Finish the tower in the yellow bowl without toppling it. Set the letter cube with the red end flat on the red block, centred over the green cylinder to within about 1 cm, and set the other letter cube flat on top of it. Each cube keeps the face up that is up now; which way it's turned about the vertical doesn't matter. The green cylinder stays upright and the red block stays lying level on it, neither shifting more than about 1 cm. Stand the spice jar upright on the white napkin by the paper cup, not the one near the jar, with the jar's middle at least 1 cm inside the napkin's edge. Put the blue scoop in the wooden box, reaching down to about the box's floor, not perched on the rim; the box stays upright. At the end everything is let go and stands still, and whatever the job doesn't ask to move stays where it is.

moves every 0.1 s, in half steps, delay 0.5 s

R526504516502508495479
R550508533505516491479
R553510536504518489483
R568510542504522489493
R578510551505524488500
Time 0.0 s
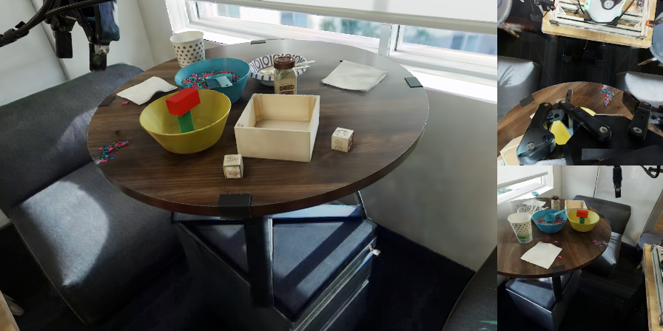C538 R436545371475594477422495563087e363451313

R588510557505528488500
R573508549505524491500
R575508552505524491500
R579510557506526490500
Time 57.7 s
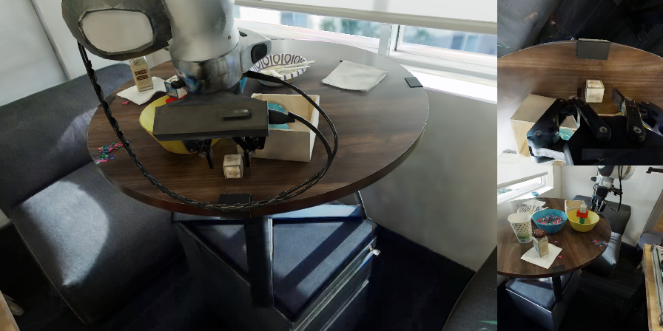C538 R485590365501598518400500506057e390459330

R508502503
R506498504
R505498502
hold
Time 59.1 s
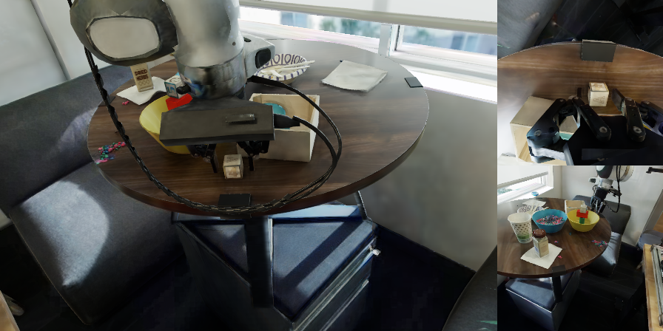C538 R486592365501598517400500504054e391460332

R496500500500500500471
R496500500500500500471
R496500500
R496500500
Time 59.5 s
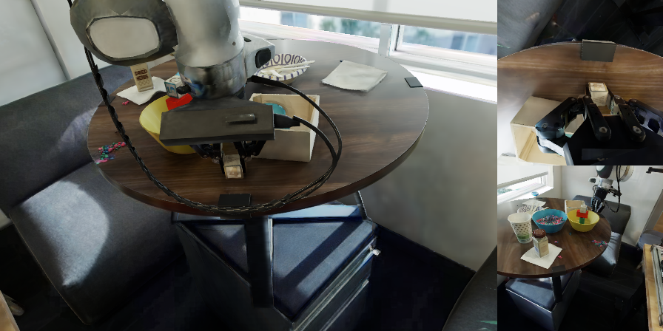C538 R486592365501598517400500504030e391460331

R496500500
R496500500
R496498500
R496498500
R496498500
hold
R498472501
R498444501
R500404500498502501490
R499372498498506501490
R490358512498520501490
R480356523498534501490
R461378548498542501490
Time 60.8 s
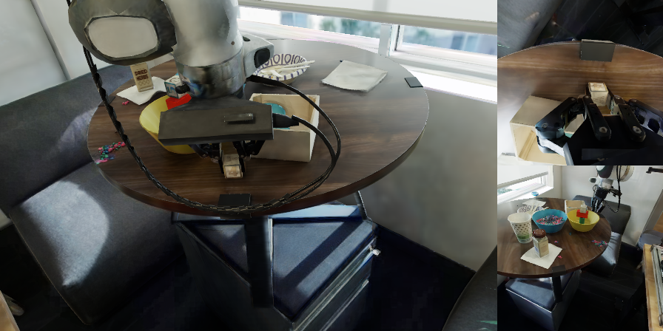C538 R486589366501598518400500504030e389458329

R446398567498546501490
R439428575496544502490
R438452573496542502490
R444468563496538502490
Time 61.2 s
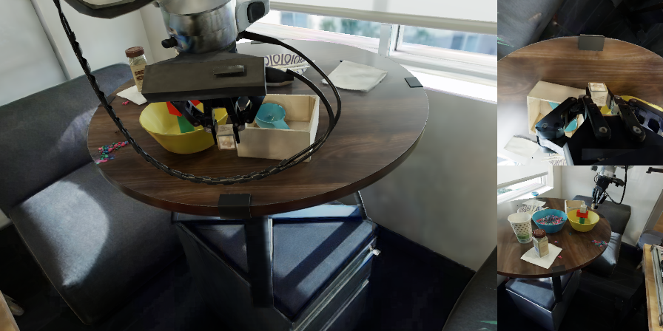C538 R485572368502598518401500510030e382455323

R450474556496536502490
R454476552496534500490
R460478546496530500490
R468480538496526500490
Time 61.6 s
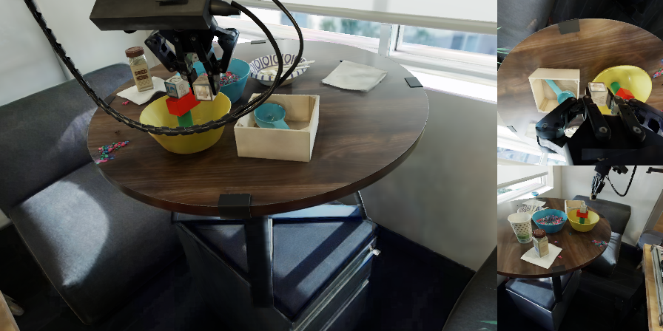C538 R476558380506598518405500531030e374453316

R474490528496522500490
R481498520496518500490
R486504516496514500490
R491504513496512500490
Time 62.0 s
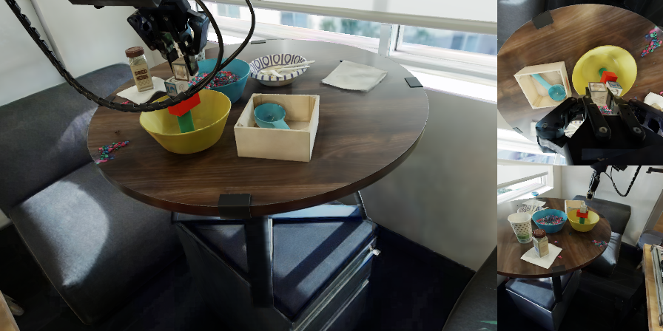C538 R468554390507598517411499546030e370452314

R493504512496510497490
R495504512496510497490
R497504513496510497490
R498504514496508497490
